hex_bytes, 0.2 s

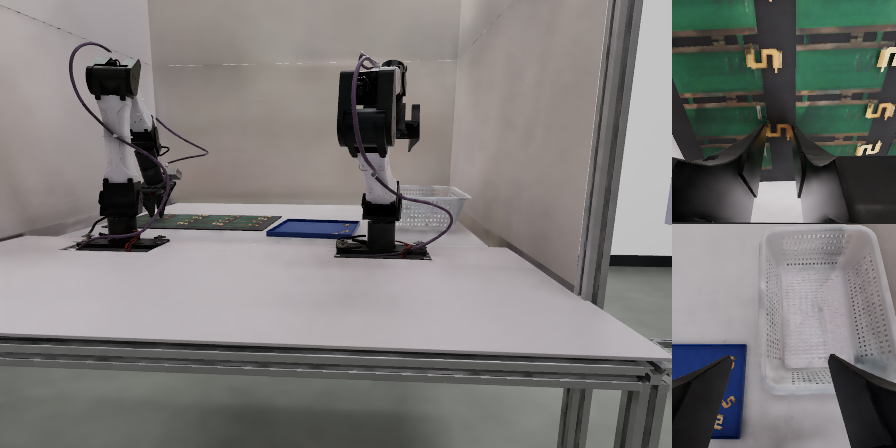R 149 -11 1114, 14 43 89, 99 0 -15, 94. L -556 194 1234, 5 93 37, 99 -1 -12, 27. Camera 226, 0 18 98, 100 0 0

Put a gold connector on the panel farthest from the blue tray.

80080080080080080001A7FD7FA8027FD7F97F8C9D
